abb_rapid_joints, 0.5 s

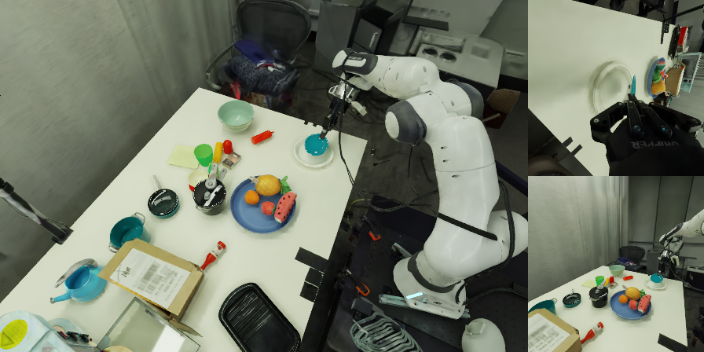R joints -43 48 -14 -76 41 87 -55, 477 -390 89, 14 70 -70, 16 68 71, 4. Camera 349 433 955, 25 -51 -83, -90 -44 0
MoveAbsJ [-43.2,48.4,-13.7,-76.1,41.3,87.2,-54.8], vmax, fine, tool0;
g_MoveTo 3.5;

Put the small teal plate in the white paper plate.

MoveAbsJ [-44.5,55.1,-12.3,-69.2,41.7,86.6,-56.2], vmax, fine, tool0;
g_MoveTo 0.0;
